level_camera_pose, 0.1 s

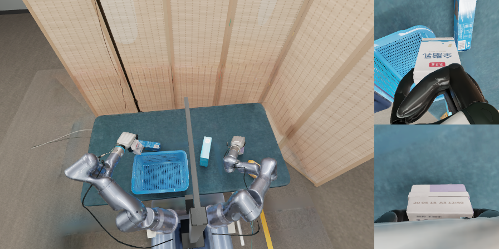R 333 1201 614, -5 100 5, 23 -4 97, 60, tips -22 88 125, -34 138 136, -35 78 86, -47 79 69, -62 78 62. L -332 1041 550, 37 93 3, 26 -14 96, 61, tips 23 88 123, 39 138 134, 37 79 83, 48 81 66, 63 81 57. Camera 1277, -1 83 56, 100 1 0
R583800404495600505523496597060t500500500i500500500m500500500r500500500l500500500 L417760388537593503526486596061t500500500i500500500m500500500r500500500l500500500

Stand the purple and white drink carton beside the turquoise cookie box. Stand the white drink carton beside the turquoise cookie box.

R580800403486599508524496597015 L426758389538592504524486596014
